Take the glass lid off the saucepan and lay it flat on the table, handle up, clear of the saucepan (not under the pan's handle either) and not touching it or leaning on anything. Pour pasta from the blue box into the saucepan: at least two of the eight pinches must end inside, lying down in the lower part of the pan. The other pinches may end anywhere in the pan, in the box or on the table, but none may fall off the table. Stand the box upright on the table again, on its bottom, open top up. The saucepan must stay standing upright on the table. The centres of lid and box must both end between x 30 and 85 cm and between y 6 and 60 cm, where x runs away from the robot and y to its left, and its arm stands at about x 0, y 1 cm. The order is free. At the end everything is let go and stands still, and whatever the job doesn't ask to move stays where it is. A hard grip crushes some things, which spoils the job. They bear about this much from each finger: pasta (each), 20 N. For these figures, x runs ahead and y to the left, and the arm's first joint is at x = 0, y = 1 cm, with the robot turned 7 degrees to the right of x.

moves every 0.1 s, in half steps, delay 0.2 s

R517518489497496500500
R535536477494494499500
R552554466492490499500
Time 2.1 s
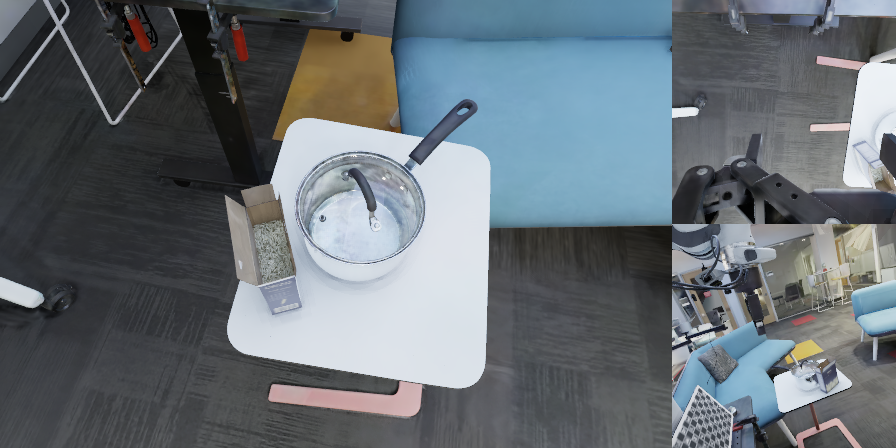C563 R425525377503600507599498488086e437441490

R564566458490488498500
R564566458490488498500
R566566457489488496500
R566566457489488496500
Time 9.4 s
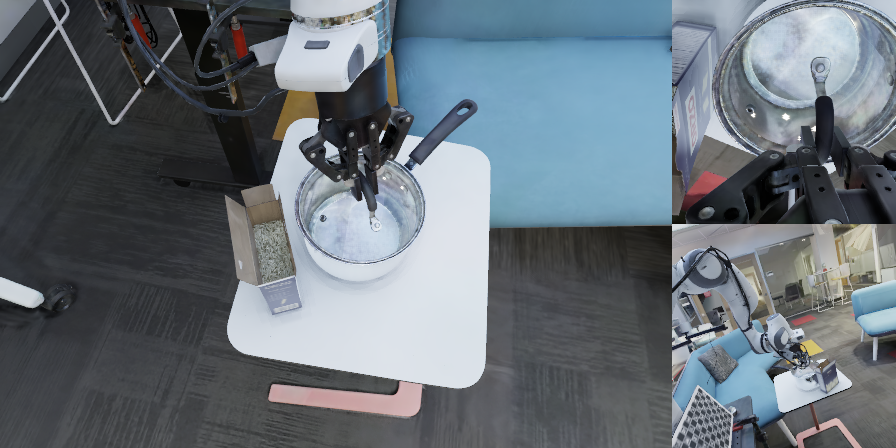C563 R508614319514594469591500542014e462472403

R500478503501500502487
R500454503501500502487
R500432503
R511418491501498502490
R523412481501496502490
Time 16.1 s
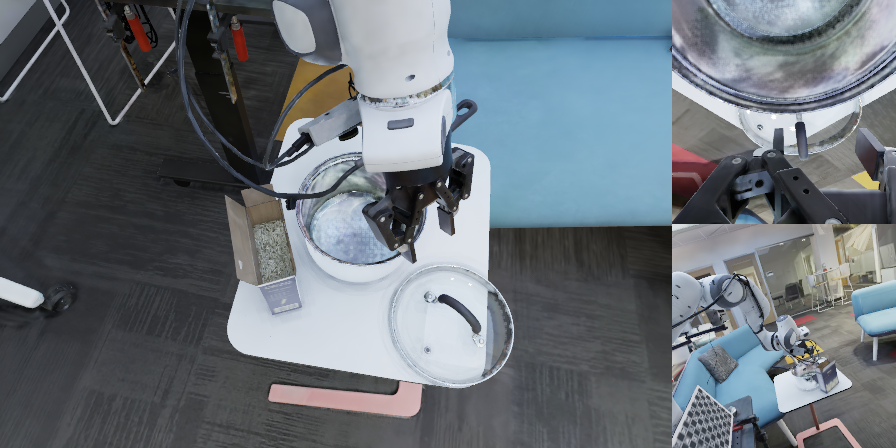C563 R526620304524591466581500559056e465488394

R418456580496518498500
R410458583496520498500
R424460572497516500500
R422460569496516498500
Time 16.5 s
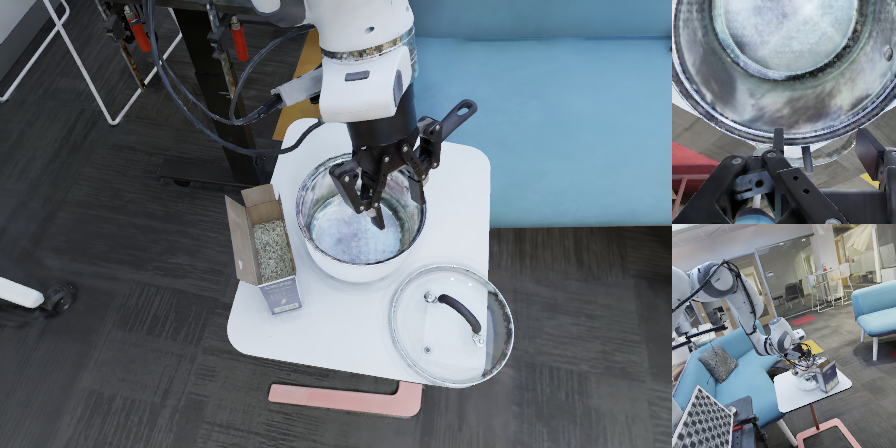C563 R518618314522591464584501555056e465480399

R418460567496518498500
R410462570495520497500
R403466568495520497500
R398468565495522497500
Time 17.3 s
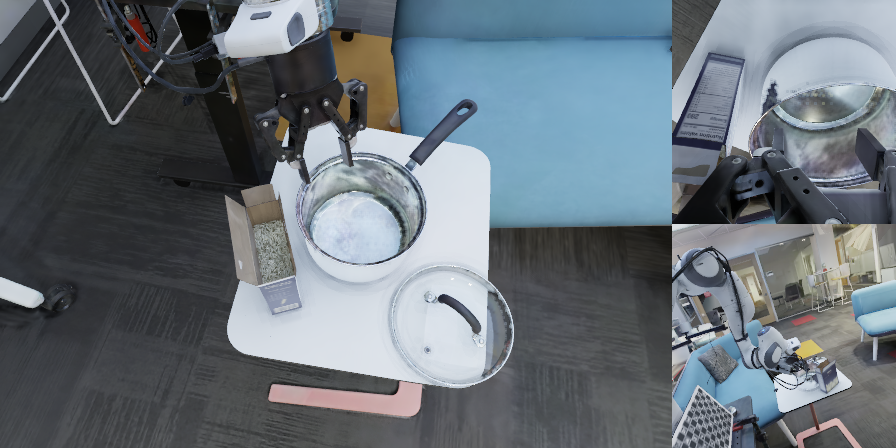C563 R495617328518589458589503545056e464472404

R420476503495520494500
R428480491495520494500
R437480486494518492500
R444486481494518492500
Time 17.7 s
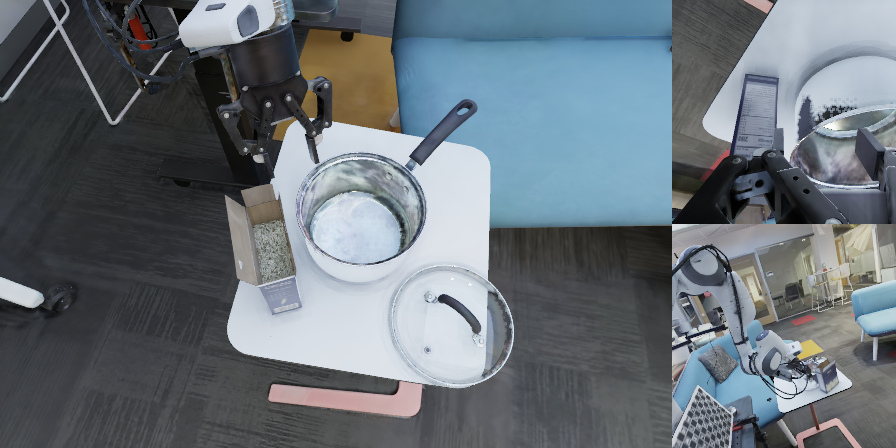C563 R484618329516588455592503539056e461472403

R454492481494518492500
R464496481494516492500
R472496479494514492500
R479492481495512494500
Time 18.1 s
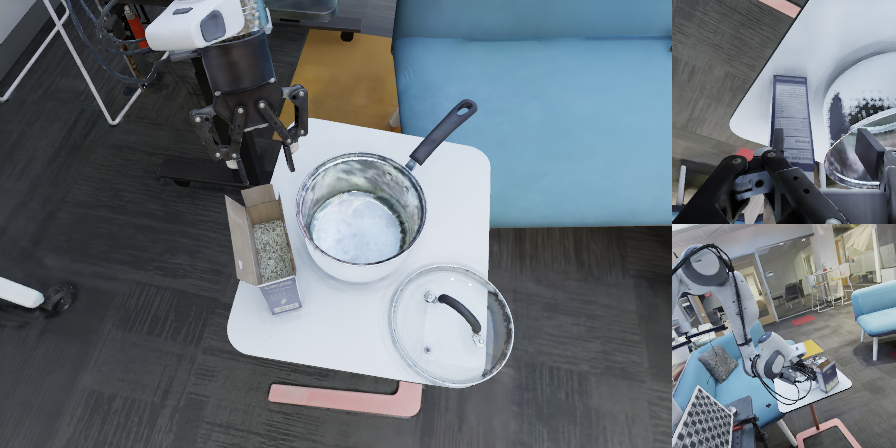C563 R476618327514587453594503533056e459473401

R486492480495512494500
R491492479495512494500
R495494478495512494500
R498496478495512494500
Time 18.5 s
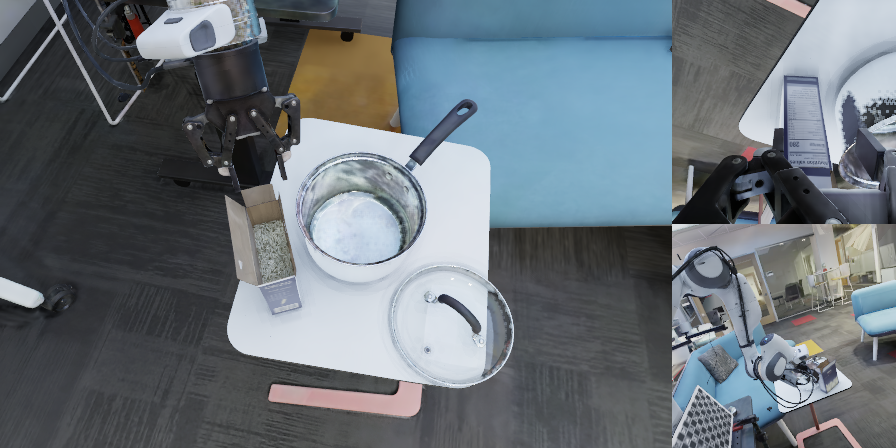C563 R474619325513586451595502531056e458475399

R499496480495512494500
R499494486495510494500e496504495
R501490492497508493500e496498498
R501486494498506494500
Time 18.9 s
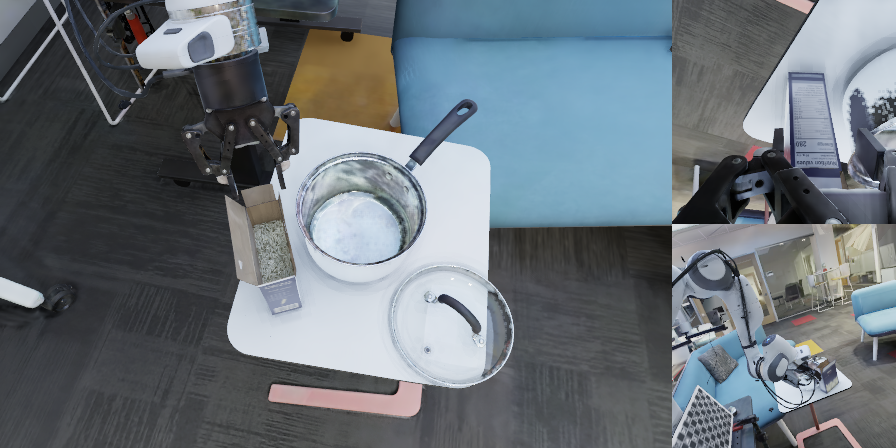C563 R474621322512586450596502528056e459476398

R498484494496504495500
R496482495496504495500
R495482497496504495500
R493484498497506497500
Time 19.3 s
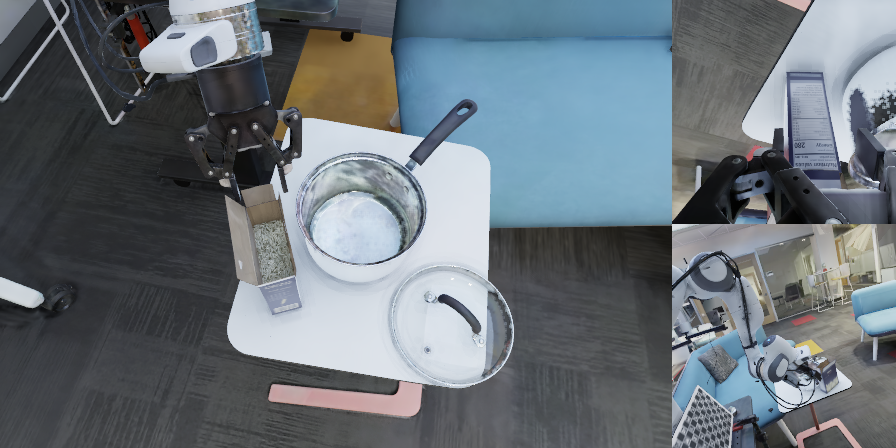C563 R475621322513586450596502527056e459477398

R493488501
R495490504
R498492504
R501494507e494492502
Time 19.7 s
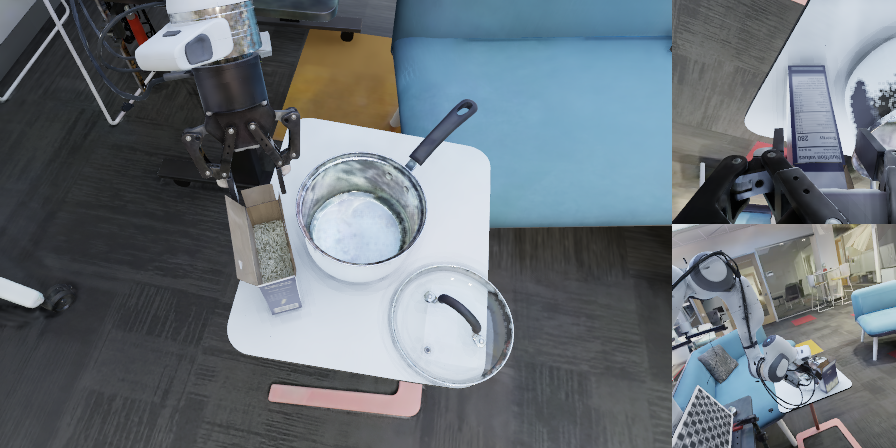C563 R474620320513585449597500525056e459477398

R501494507
R501494507
R501496504
hold
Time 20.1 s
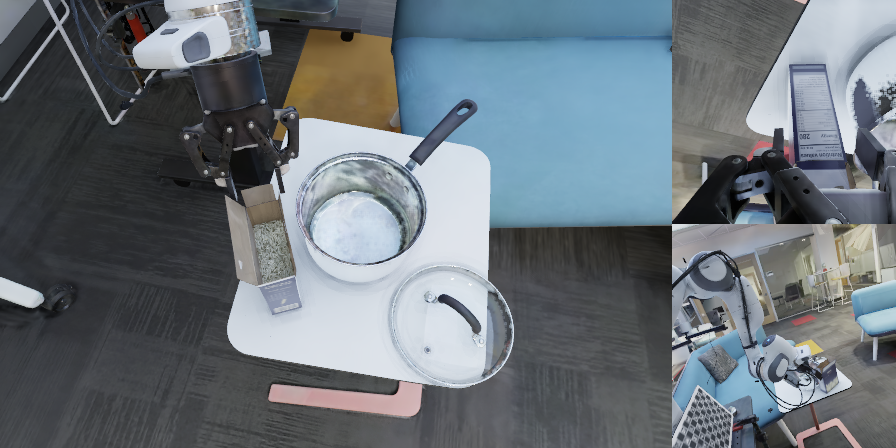C563 R474620321513585448597500524056e459477398

hold
hold
R497502500
hold
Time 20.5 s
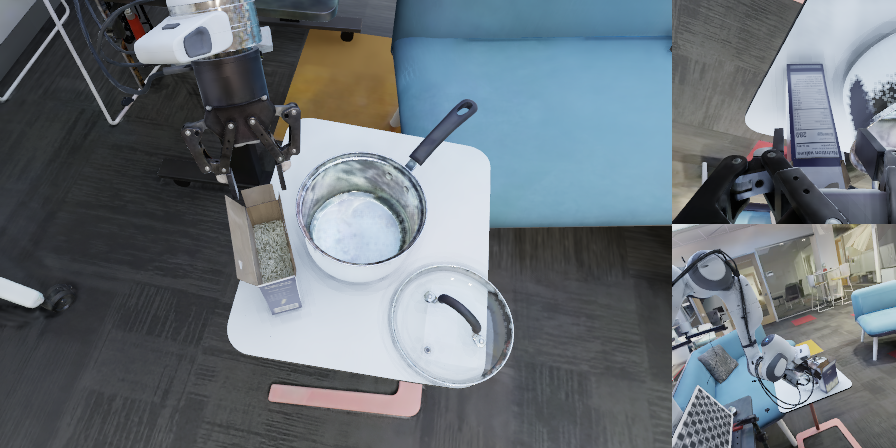C563 R474619321513585448597500524056e458476398

hold
hold
hold
R504514486499500498500
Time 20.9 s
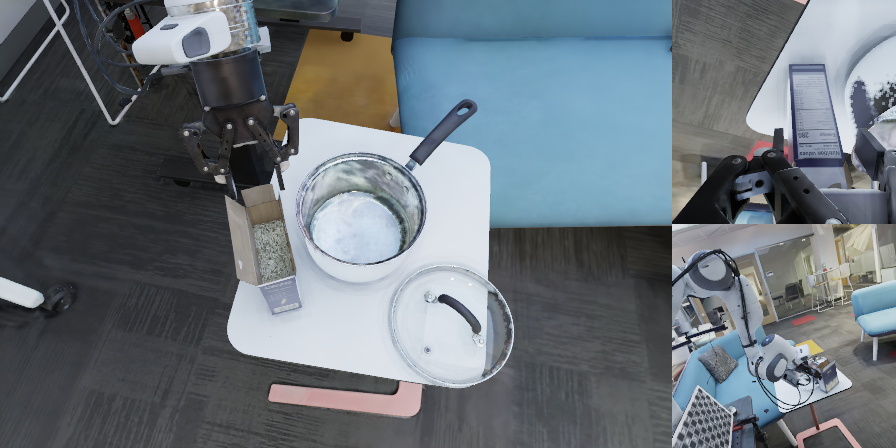C563 R474619321513585448597500525056e458476398

R507522474
R508528465496500498500
R508530465
R508534465496498498500
R509534467
R509534467494498499500
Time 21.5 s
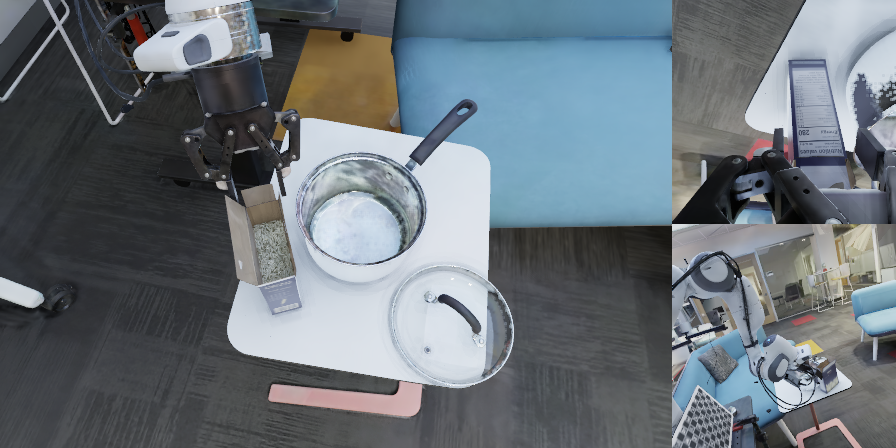C563 R474620319513584448597500524056e458478397

R509532467493498498500
R510530471493498498500
R510528471493498498500
R509526470493498498500
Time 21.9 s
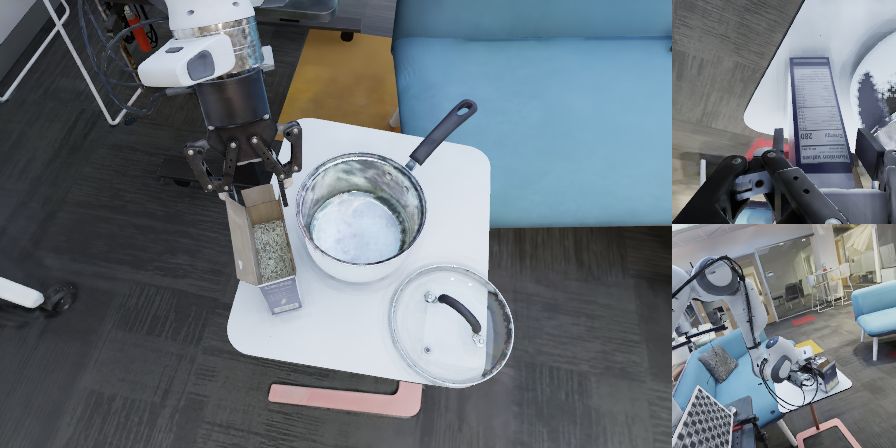C563 R475623316513584447597500525056e458481395

R509522472493500498500
R508520475493500498500
R508516481495500497500
R507516484
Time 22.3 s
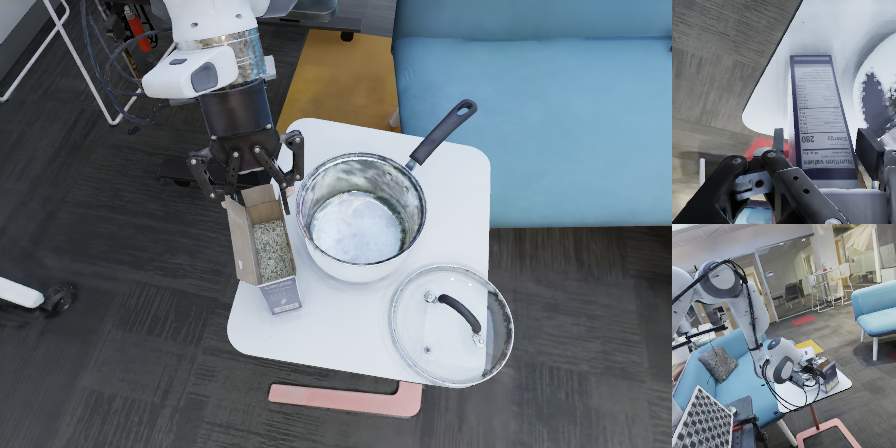C563 R475624315513584447597500525056e458483394

R506514485
R504514486
R506512488
R504510492
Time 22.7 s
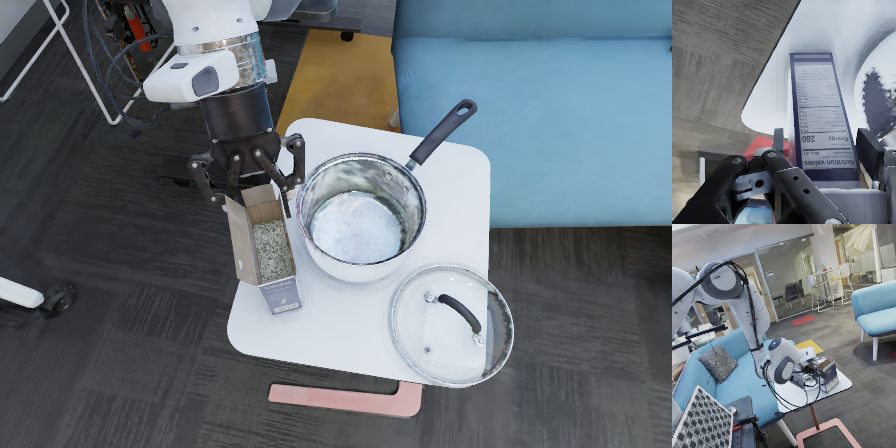C563 R476625314514583446597500525056e458484394

R503506495
hold
hold
R501496502
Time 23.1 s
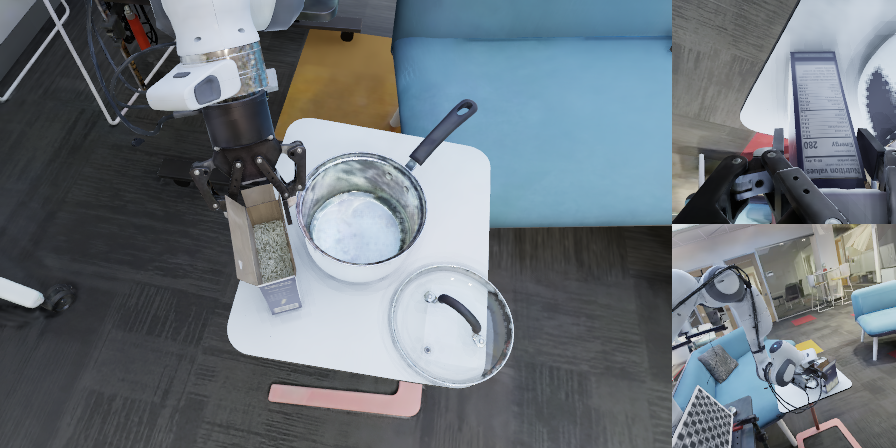C563 R476627312514582445597500525056e458487392

R503496503
R501496504
R501496504
R501496504
R500496503
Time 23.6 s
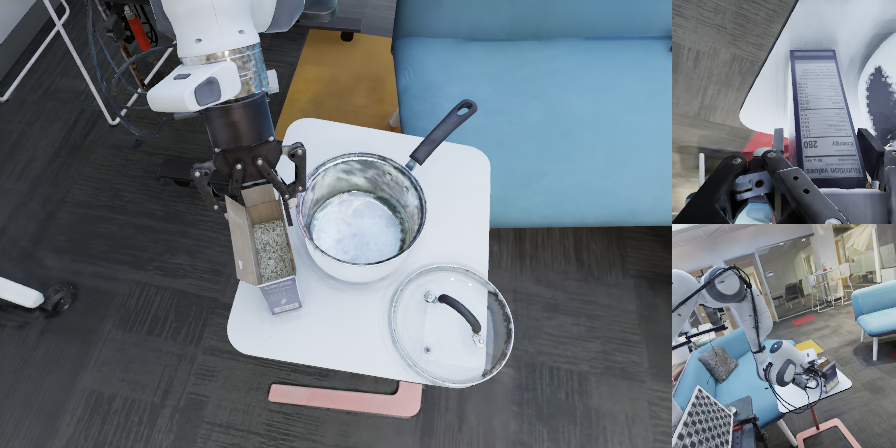C563 R476627312514582444597500525056e458487392

R500496503
R500496503
R500496503
R500496503
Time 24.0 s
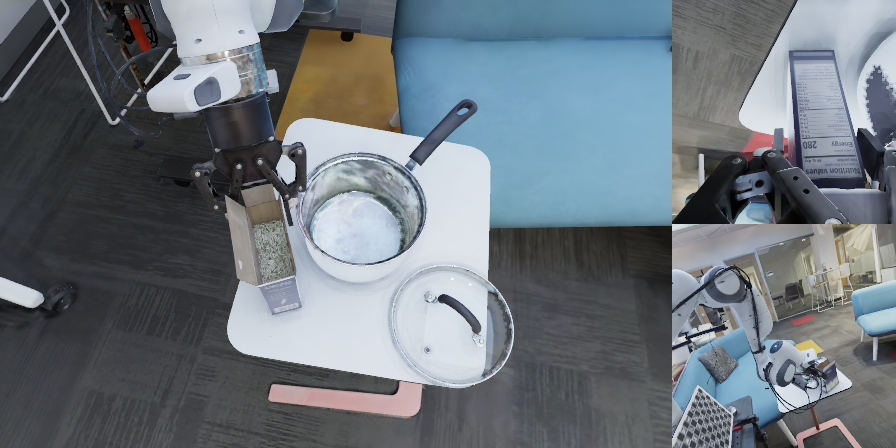C563 R476627312515582445597499525056e458487392

R498494504501500502460
R498492507501500502460
R498494507501500502460
R498496507501500502460
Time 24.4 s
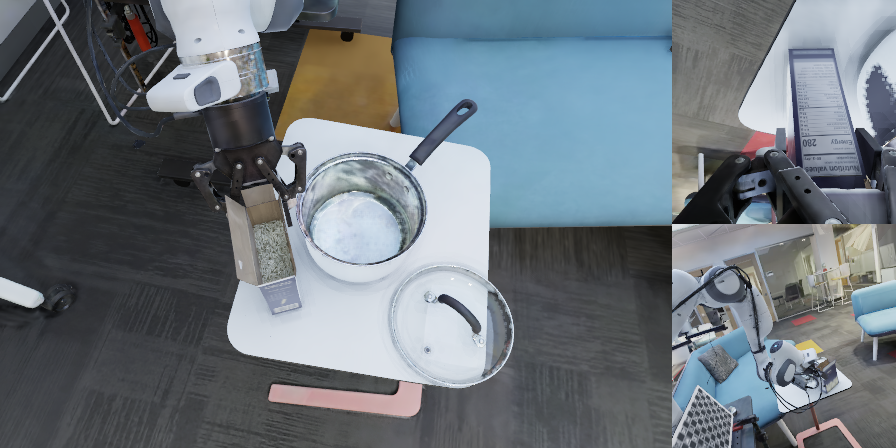C563 R476626312515582444597499525048e458487392

R498486504501500502460
R498474504501500502460
R500440503
R498410501
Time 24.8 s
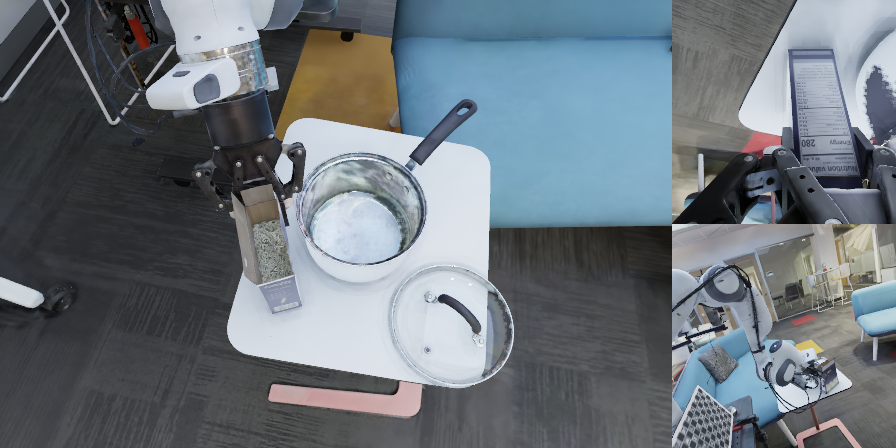C563 R476626312515582445597499525044e458485393

R498398501
R495398504
R493426508
R492456509
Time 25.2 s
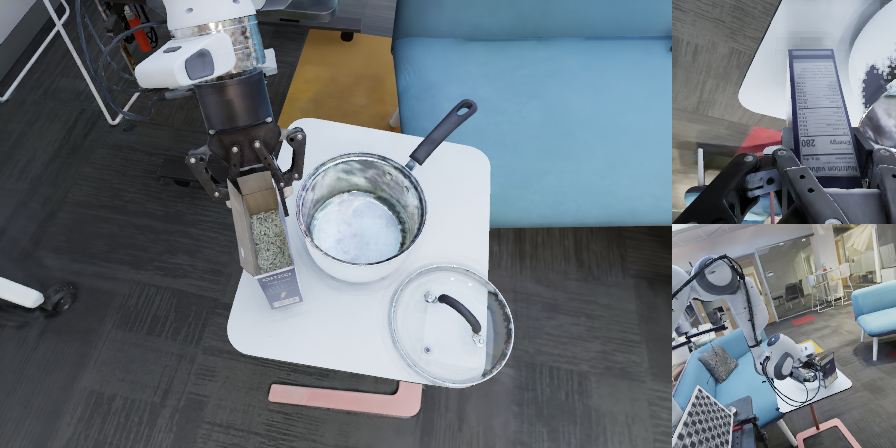C563 R477617312515581444597499525044e457479396

R491480508
R491494505
R493496501
R495496497
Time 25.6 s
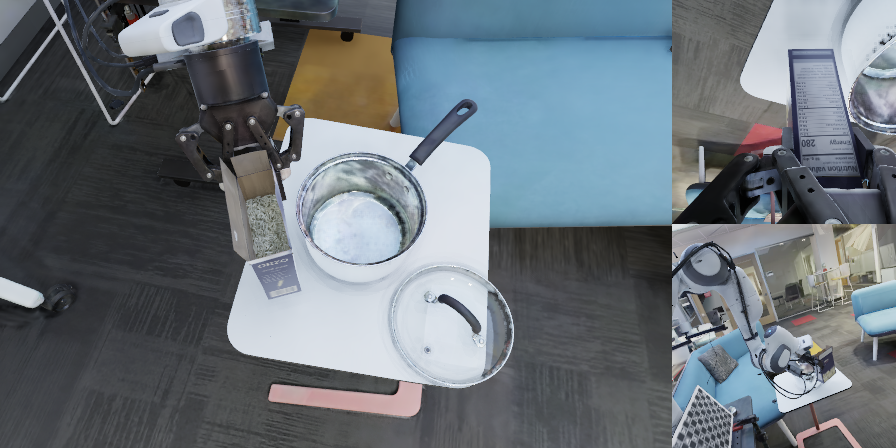C563 R477610313515582445597499525044e455472400

R496494495
R498492494
R499494496
R502496496
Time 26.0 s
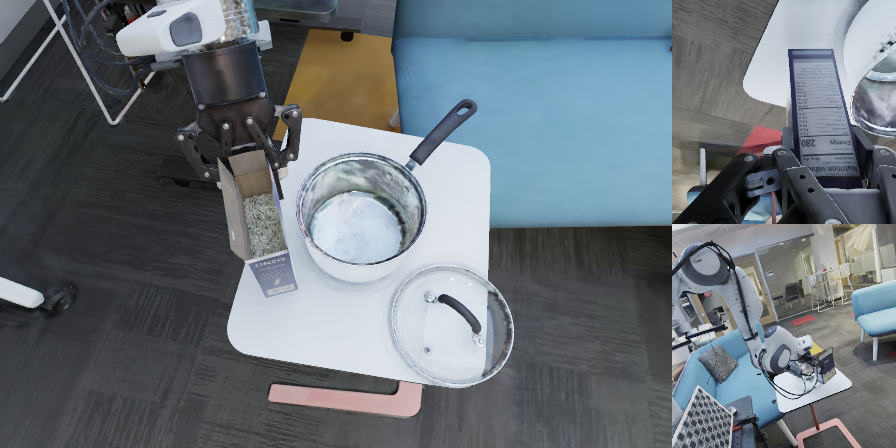C563 R476610313515582445597499525044e455472400

hold
hold
hold
hold
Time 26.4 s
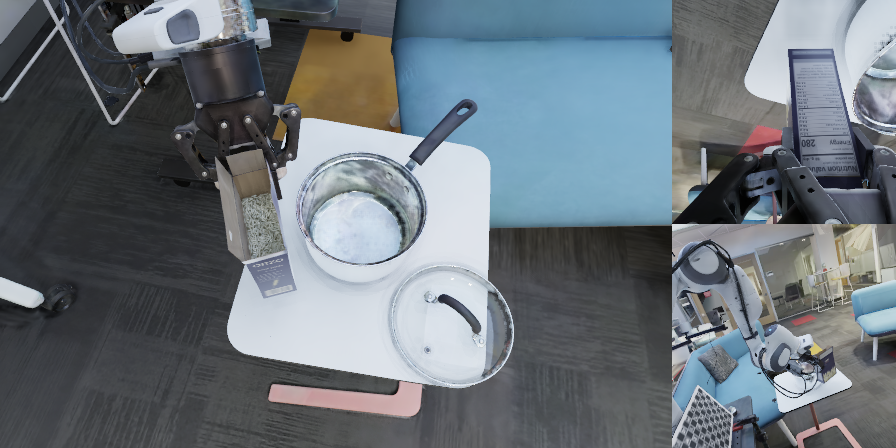C563 R476609313514582445597499524044e455471400

hold
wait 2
R491482502506502498490
R484462505516506495490
R479434515530510489490
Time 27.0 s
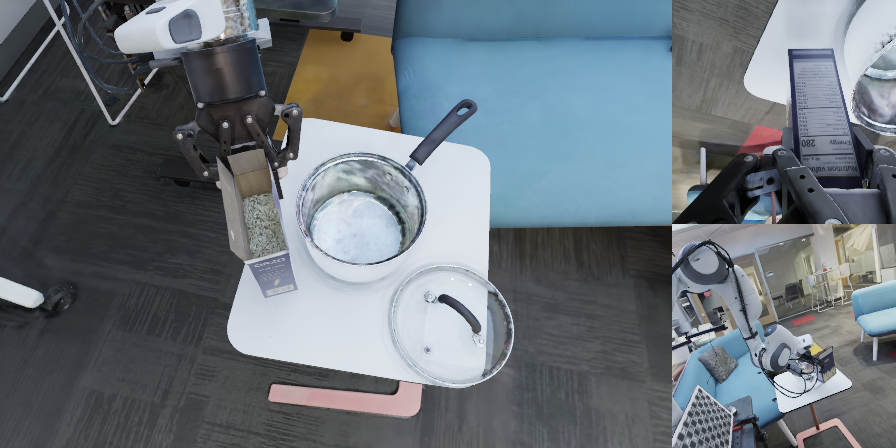C563 R476609313514583445597500525044e454470401

R477408519539516484490
R486392530545520482490
R495386538546520481490
R522398552547520482490
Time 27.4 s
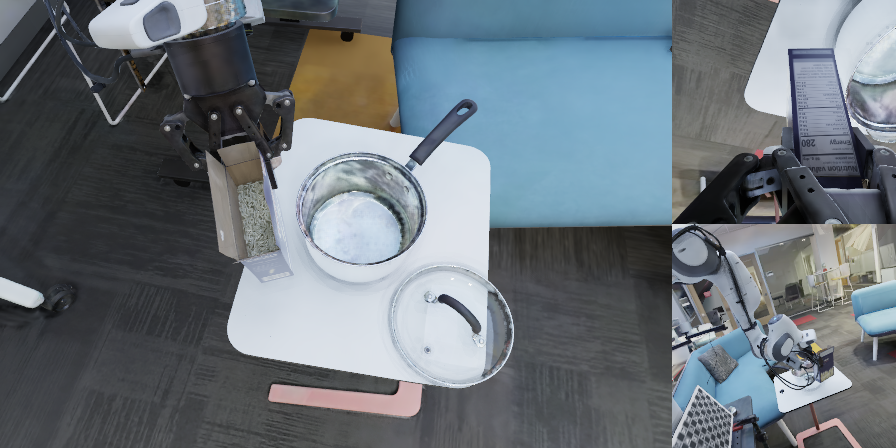C563 R474603315515590459598493520044e445463405

R543412560549522481490
R567434564548522479490
R584448563545522479490
R573462546535518482490
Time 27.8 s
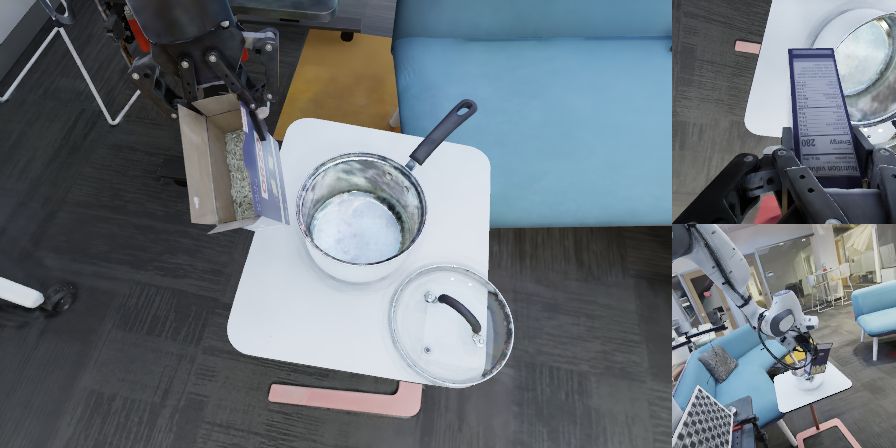C563 R475589322519596481598483508044e430453414

R572470542535520482490
R574474540536522481490
R568476533533520484490
R579478531535520482490
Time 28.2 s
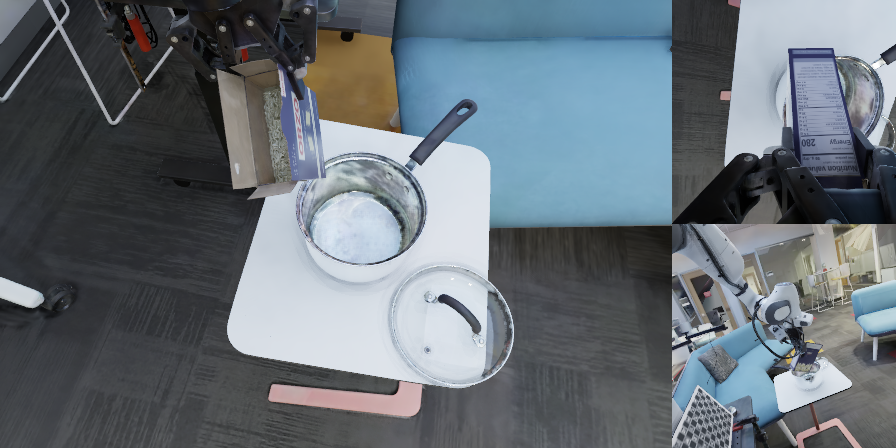C563 R485585332524597498597476498044e431451417

R589482533539522481490
R581488524533520481490
R590494522539522479490
R599498523544524478490
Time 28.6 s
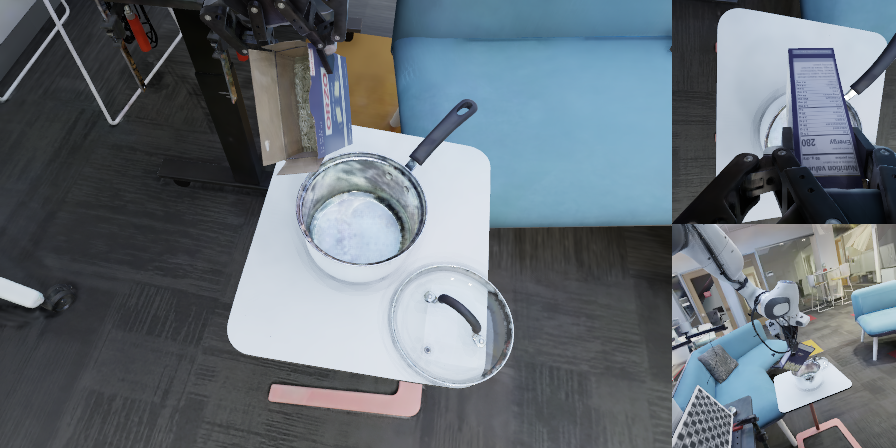C563 R493582339528595513596474487044e431451417

R603500519550526475490
R605504512554526474490
R597506502555528473490
R588508491557528475490
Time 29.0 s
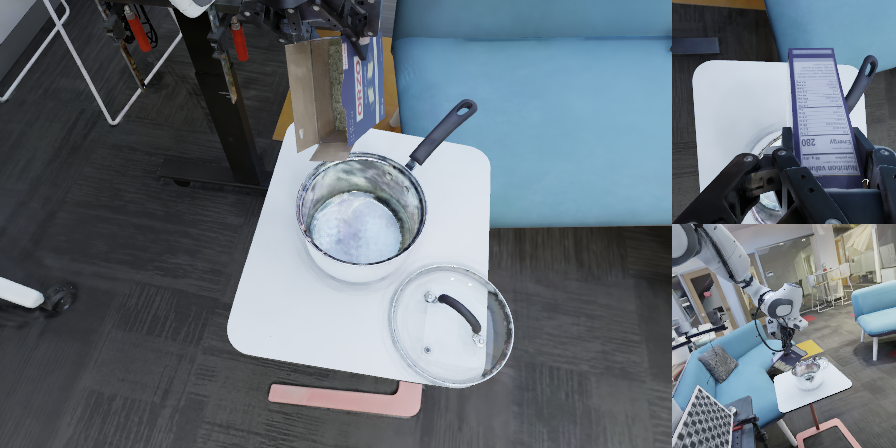C563 R503583346535589529592472474044e431456411

R575510478557528475490
R566510467558528473490
R556510457560528475490
R549510450560528475490
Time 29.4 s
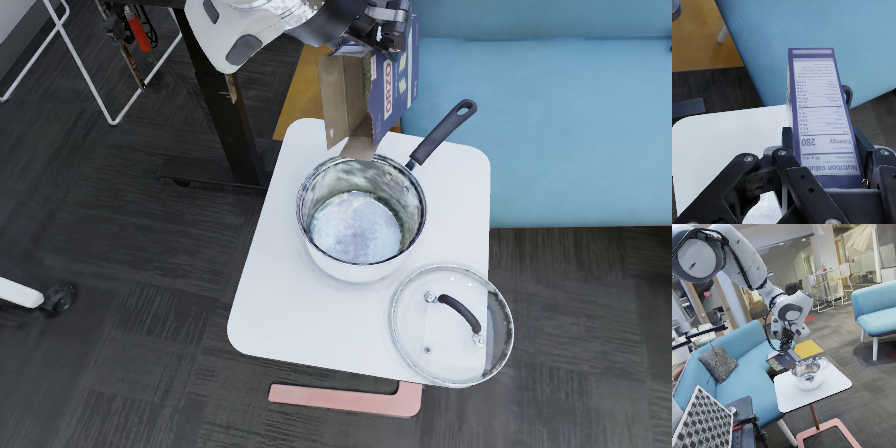C563 R511585348546576546587473458044e429466401

R543508442560528475490
R539506437560528475490
R533504432560528475490
R529504428561528477490
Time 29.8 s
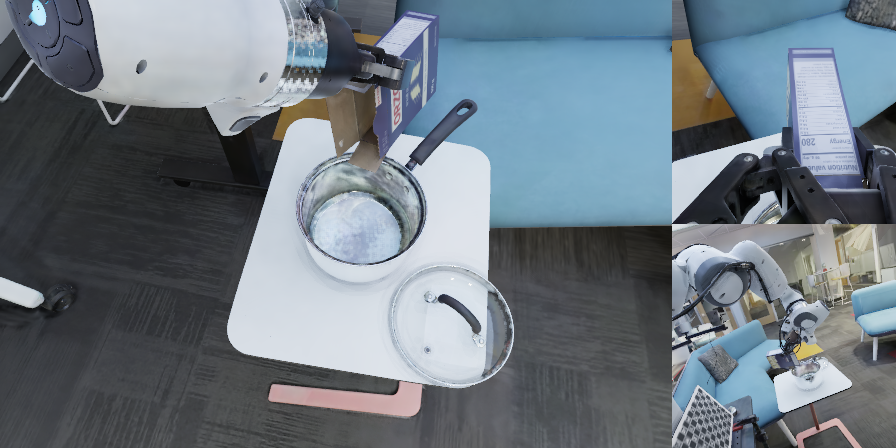C563 R514587344557558558580479443044e426481392

R525502426558528476490
R523502430552526478490
R520500435546522481490
R519496451534518485490
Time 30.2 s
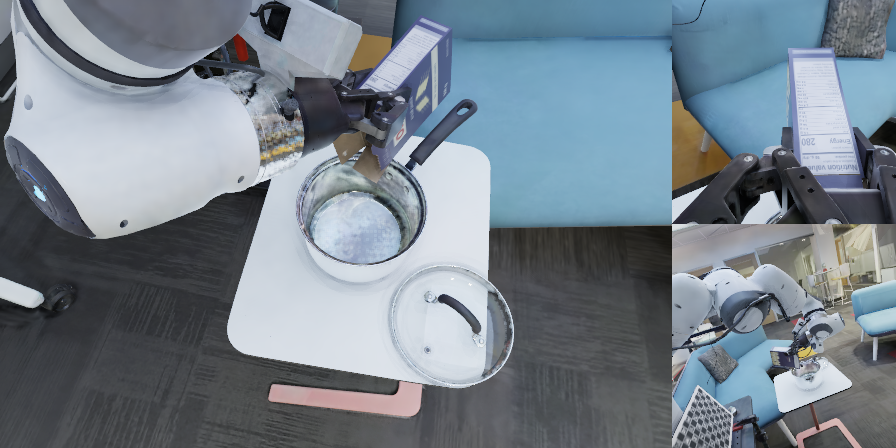C563 R514589338567538564572489432044e425498385

R518494455526514487490
R516490459522512490490
R516488459521512491490
R514488460520512489490
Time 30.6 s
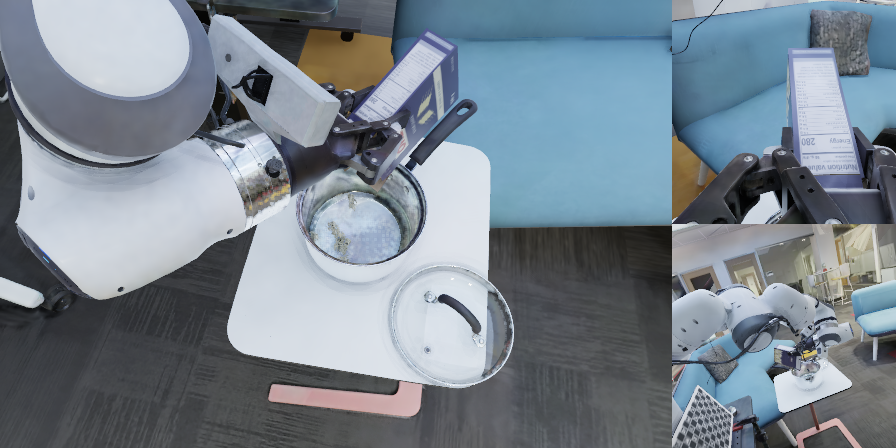C563 R514591333572526565568495427044e425510383

R513492462520512489490
R511494463520512489490
R510494468518512491490
R511494473514510491490
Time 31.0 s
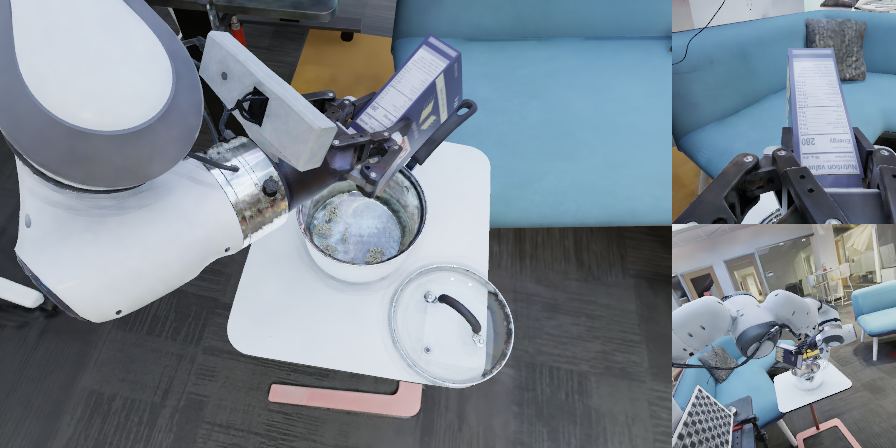C563 R515590330573522565567498426044e427515382

R511492478512510493490
R513488481512510493490
R512488483512510493490
R511488486512508493490
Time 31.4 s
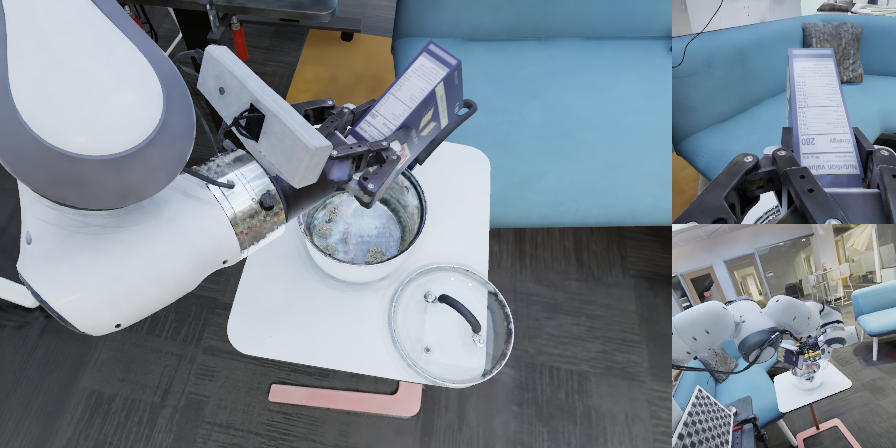C563 R514591328573520565566499425044e428519382

R508492488508508494490
R505496491506506495490
R503498495
R503496497
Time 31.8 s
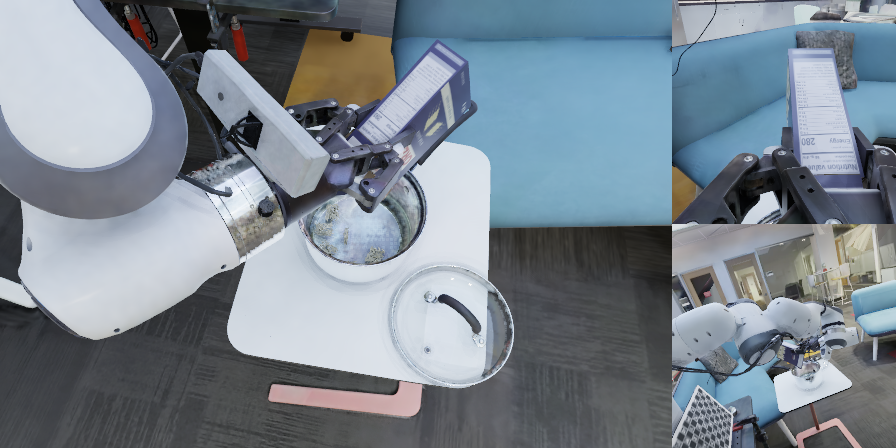C563 R516590327576516563564501423044e429521382

R502496499
R500496500
hold
hold
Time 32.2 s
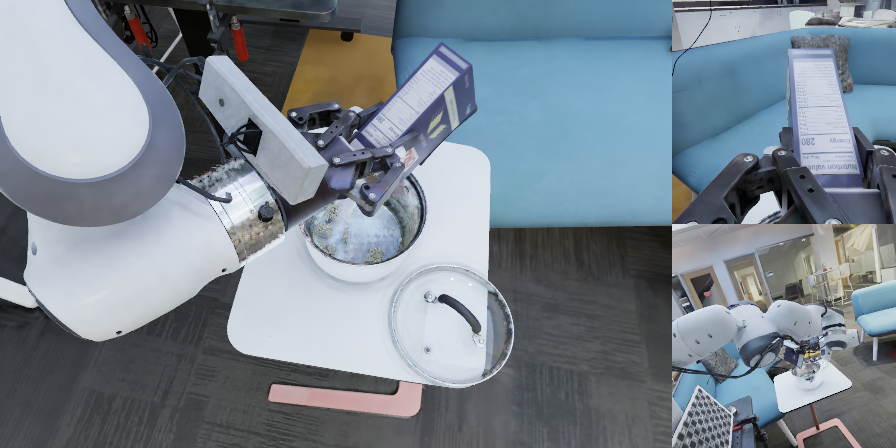C563 R516590326577515562563501422044e429522382

R497500503
R497500503
R497500503
R497500503
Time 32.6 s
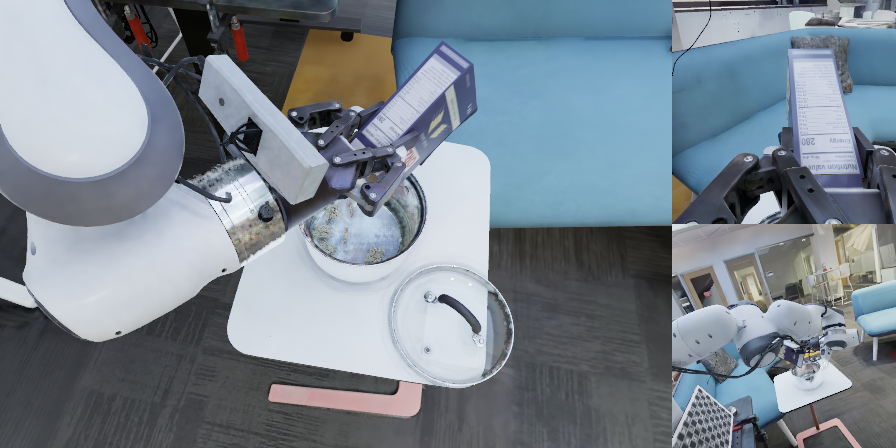C563 R516589326577514562563501422044e429522382

R497500503
R499498508495500509490
R501496514491500518490
R503494523482502532490
R504492530474504544490
R495492545470504555490
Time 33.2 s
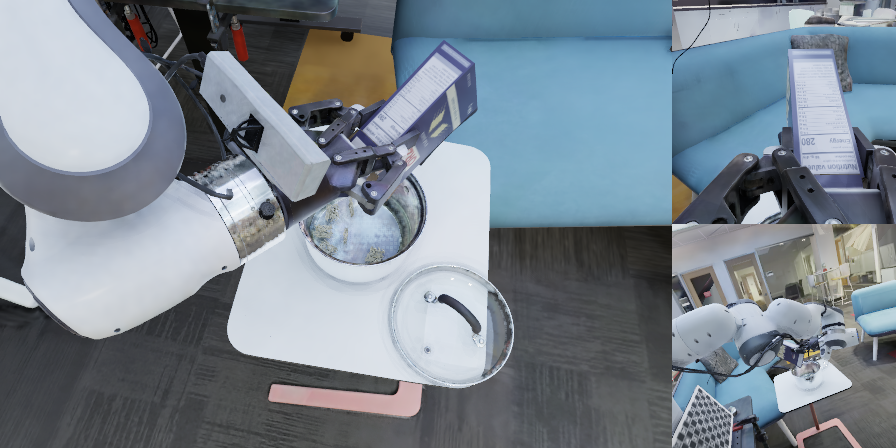C563 R517589326577516562562501422044e428519382

R484494557467502560490
R470500568466502563490
R460506574465502565490
R452512575465504565490
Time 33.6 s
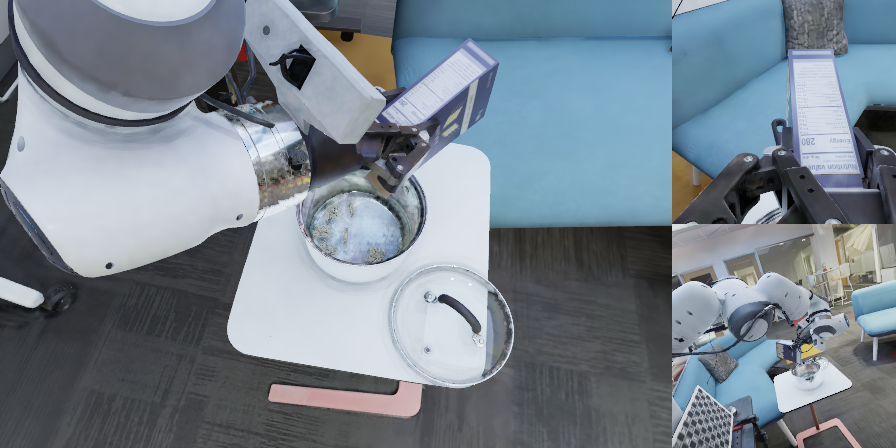C563 R521586328574537556559504419044e428500384

R448514573463504566490
R449518570462504564490
R449518567462502564490
R449520562461502563490
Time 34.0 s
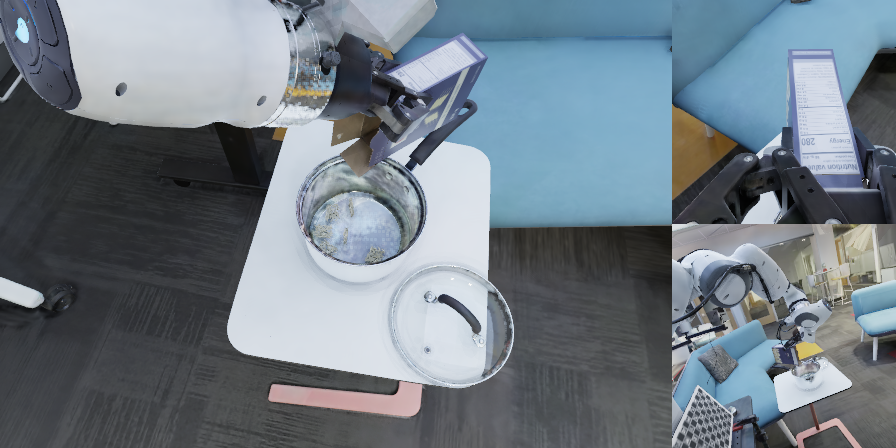C563 R520587337562562548555509417044e431478393

R452522555459502561490
R454526548458504560490
R457528542460504558490
R461530537460502556490
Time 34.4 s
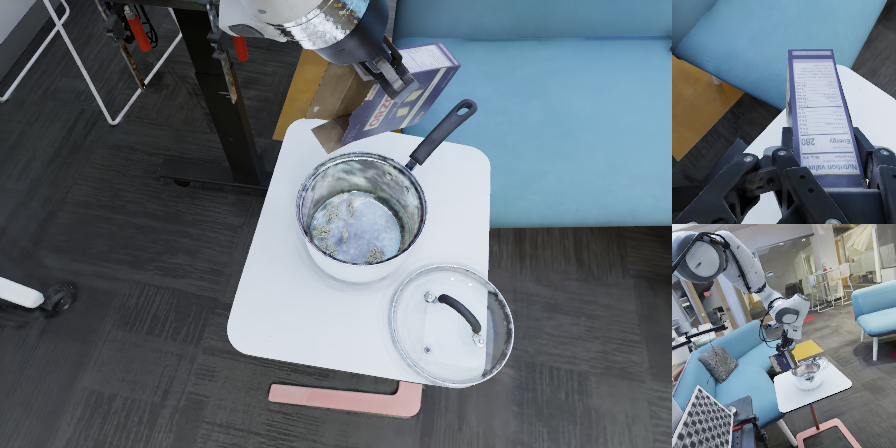C563 R516591346542583537550513415044e439464403

R464532532459502554490
R469534522458500552490
R474536519459500551490
R480538514459500548490
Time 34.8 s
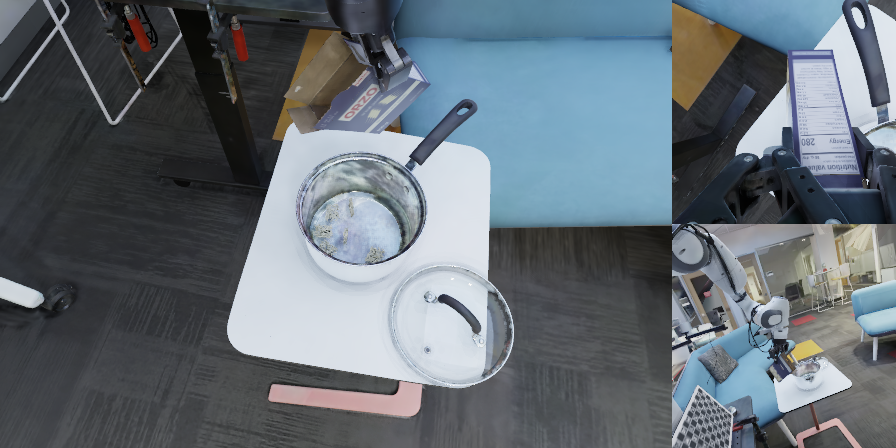C563 R512598354517596524544514411044e449458411

R486538509461498547490
R491540502461498547490
R499546498461498544490
R501552494464496545490
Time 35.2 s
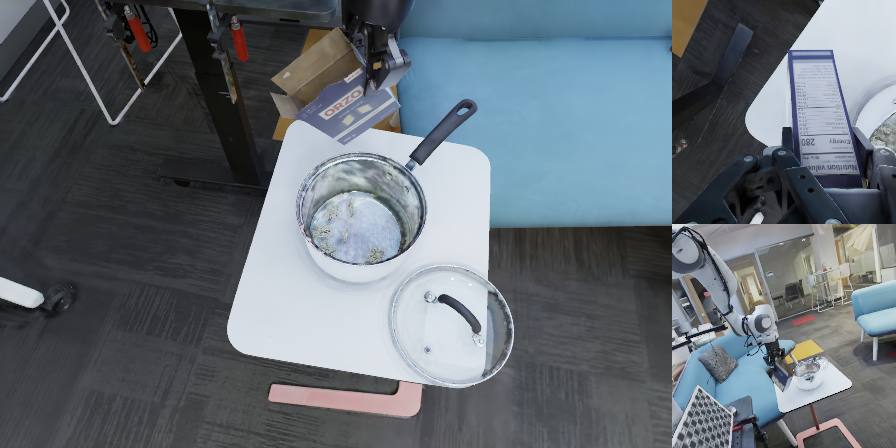C563 R508606359489599509538512408044e461458416

R502556490465496546490
R506554482467496548490
R510550474468496546490
R514536470475494536490
